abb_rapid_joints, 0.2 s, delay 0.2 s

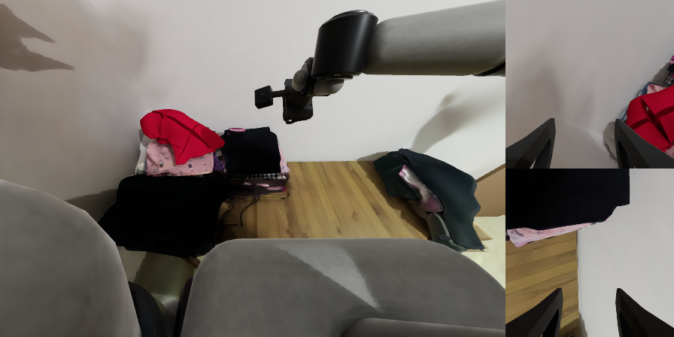R joints -94 48 -70 -129 22 71 -36, 487 -59 426, 60 1 -80, 80 1 60, 39. L joints -83 116 -46 -109 59 4 -47, 425 405 688, 89 -29 -35, -45 -60 -67, 44. Torso joints 710. Base. Camera 64 58 624, 70 -1 -71, -1 -100 0
T_ROB_R: MoveAbsJ [-94.0,47.9,-70.2,-128.7,22.2,70.6,-36.0], vmax, fine, tool0;
T_ROB_R: g_MoveTo 39.0;
T_ROB_L: MoveAbsJ [-82.8,115.7,-46.3,-108.7,59.4,4.0,-47.1], vmax, fine, tool0;
T_ROB_L: g_MoveTo 43.7;
Set_torso [709.5];
Set_base [0.0,0.0,0.0];

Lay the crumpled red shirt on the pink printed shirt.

T_ROB_R: MoveAbsJ [-93.0,66.3,-75.7,-130.5,17.1,56.3,-39.1], vmax, fine, tool0;
T_ROB_R: g_MoveTo 40.2;
T_ROB_L: g_MoveTo 45.2;
